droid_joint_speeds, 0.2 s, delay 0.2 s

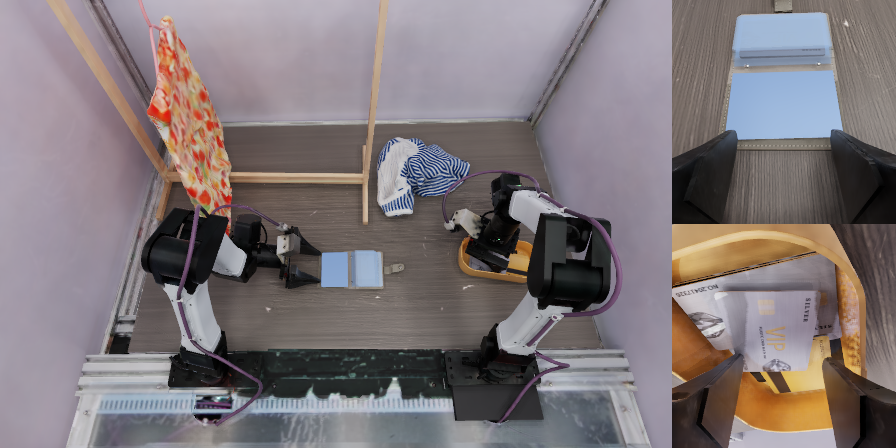R joints -7 98 56 -47 0 -70, 263 -371 28, 0 -1 -100, 89 -45 1, 60. L joints -13 109 27 42 73 40, 249 86 29, 0 -98 -19, -100 0 0, 71. Camera -169 20 968, 50 1 -87, -1 -100 -2

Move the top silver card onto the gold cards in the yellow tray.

[0.00, 0.00, 0.00, 0.00, 0.00, 0.01, 0.31, 0.00, 0.00, 0.00, 0.00, 0.00, 0.00, 0.19]
